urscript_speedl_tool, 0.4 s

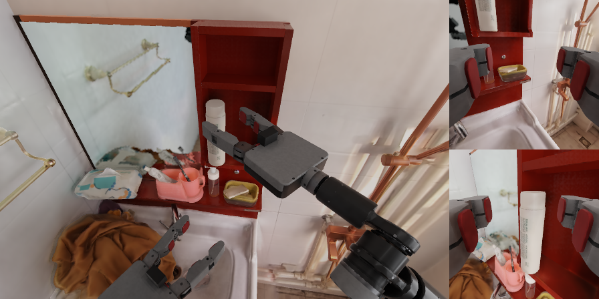R 3 303 498, -61 0 79, 79 2 61, 106. L -57 551 312, 60 0 80, 80 4 -60, 106. Base. Camera 730, 0 63 78, 100 0 0

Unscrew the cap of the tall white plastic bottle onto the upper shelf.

speedl(in_tool([0.000, 0.000, 0.000, 0.00, 0.00, 0.00]), a=5) # right
rq_move(0) # right
speedl(in_tool([0.000, 0.000, 0.000, 0.00, 0.00, 0.00]), a=5) # left
rq_move(0) # left
set_base([0.039, -0.016, 0.011])
